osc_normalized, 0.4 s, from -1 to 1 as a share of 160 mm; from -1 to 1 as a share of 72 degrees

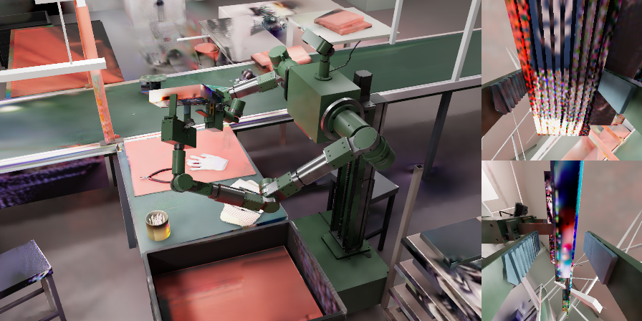R 472 -46 415, 61 49 63, -25 -63 73, 54. L 559 30 474, -24 -64 73, -61 -48 -63, 80. Camera 863 1477 1233, -28 -78 -56, -94 34 0

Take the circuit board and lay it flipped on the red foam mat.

[0.123, 0.099, 0.148, 0.001, -0.003, 0.000, -0.28, 0.000, 0.000, 0.000, 0.000, 0.000, 0.000, 0.11]
